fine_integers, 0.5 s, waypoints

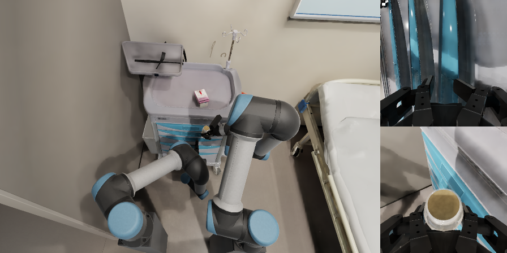R 576 -65 -49, 35 60 -72, 86 -50 0, 48. L 641 -23 -300, 81 0 58, 58 -1 -81, 34. Camera -119 31 1008, 57 0 -82, 4 -100 3
57562,-6533,-4871,-22645,-13006,-9102,4825,64084,-2328,-29955,-7468,7403,-14515,3399

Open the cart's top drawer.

57567,-6561,-4857,-22647,-13010,-9109,830,61391,-124,-25752,-7355,7294,-14546,3384
